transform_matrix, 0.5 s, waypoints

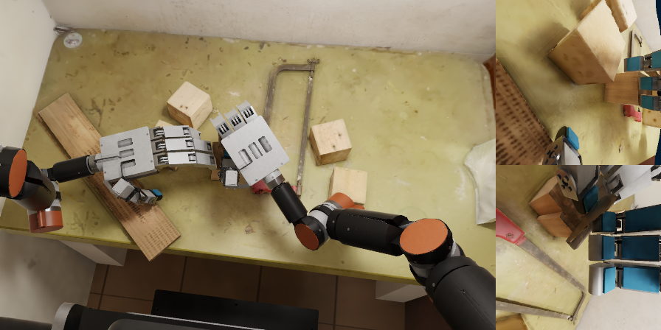R 508 49 107, 38 16 -91, -91 -10 -40, 0, tips -97 -75 129, -81 -84 113, -51 -89 94, -26 -104 88. L 421 178 55, 13 -24 -96, 73 -63 25, 116, tips -102 47 144, -148 192 135, -118 207 134, -70 192 140. Camera 62 -55 1167, 35 4 -93, 12 -99 0
right matrix: 0.156 -0.912 0.380 0.508 -0.982 -0.103 0.158 0.049 -0.105 -0.398 -0.911 0.107; gripper: 0.000; thumb: -0.097 -0.075 0.129; index: -0.081 -0.084 0.113; middle: -0.051 -0.089 0.094; ring: -0.026 -0.104 0.088
left matrix: 0.670 0.731 0.127 0.421 0.737 -0.634 -0.236 0.178 -0.092 0.252 -0.963 0.055; gripper: 0.116; thumb: -0.102 0.047 0.144; index: -0.148 0.192 0.135; middle: -0.118 0.207 0.134; ring: -0.070 0.192 0.140

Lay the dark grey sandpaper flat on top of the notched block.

right matrix: 0.156 -0.912 0.379 0.502 -0.982 -0.102 0.159 0.051 -0.106 -0.397 -0.912 0.101; thumb: -0.098 -0.074 0.129; index: -0.082 -0.084 0.114
left gripper: 0.114; thumb: -0.102 0.048 0.144; ring: -0.070 0.191 0.140
